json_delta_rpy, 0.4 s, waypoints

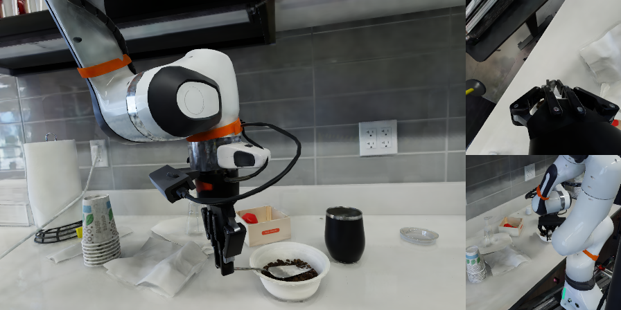R 332 -96 95, 1 0 -100, 60 80 1, 20. Camera -16 -311 322, 88 46 -10, 46 -89 -7

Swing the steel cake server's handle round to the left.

{"arm": {"position": {"x": 0.7, "y": 0.7, "z": -0.2}, "rotation": {"roll": -0.4, "pitch": 0.3, "yaw": -0.3}, "grip": 0.01}}
